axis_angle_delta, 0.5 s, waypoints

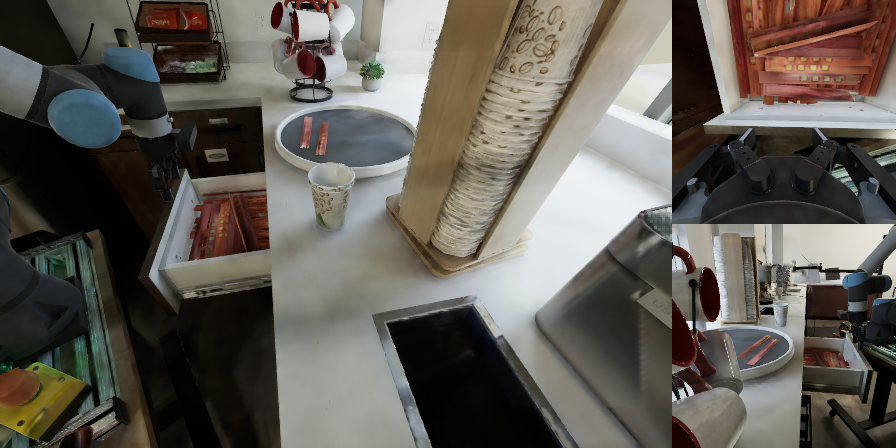R 310 175 -13, -8 10 -99, -45 -89 -5, 84. Camera 271 -527 403, 47 56 -68, 78 -63 2

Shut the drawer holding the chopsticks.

position: -4.4 2.1 0.6; rotation: 0.06 1.00 0.05 7.5; gripper: 8.5
